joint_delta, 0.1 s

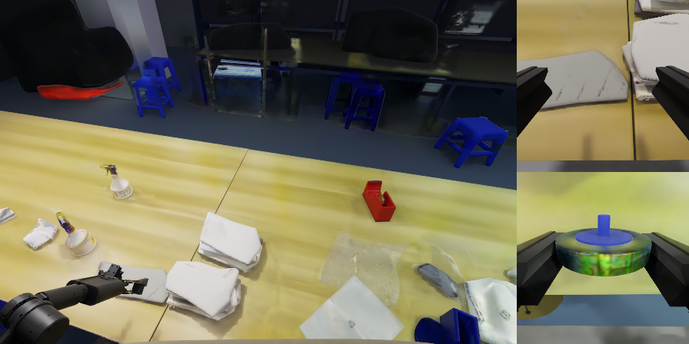R joints -136 41 103 -107 48 65 21, 171 -543 50, 0 0 -100, -28 -96 0, 59. L joints -72 -71 109 -119 -3 60 -12, 493 406 188, 57 -15 -81, -26 -97 0, 78. Torso joints 355. Base. Camera 118 1 962, 75 0 -66, -1 -100 -1

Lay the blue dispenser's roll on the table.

R504504494507497496497493 B500500500
